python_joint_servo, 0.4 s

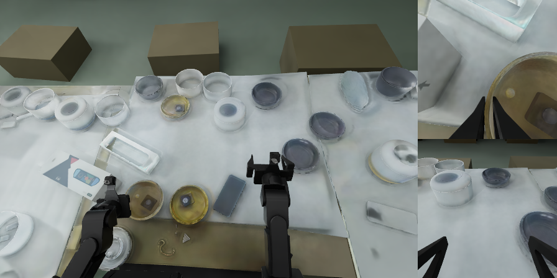R joints 2 6 -3 -113 -4 -1 42, 442 -247 124, 93 -4 -35, -4 -100 2, 99. L joints -10 -28 -15 125 15 30 -73, 317 259 61, 58 3 -81, 6 -100 0, 9. Camera 132 -93 786, 51 7 -86, 2 -100 -7
right.servo_j([0.032, 0.100, -0.045, -1.976, -0.077, -0.023, 0.737])
right.gripper.move(0.099)
left.servo_j([-0.180, -0.484, -0.256, 2.187, 0.261, 0.529, -1.267])
left.gripper.move(0.009)

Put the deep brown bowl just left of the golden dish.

left.servo_j([-0.207, -0.478, -0.269, 2.137, 0.277, 0.518, -1.213])
left.gripper.move(0.000)
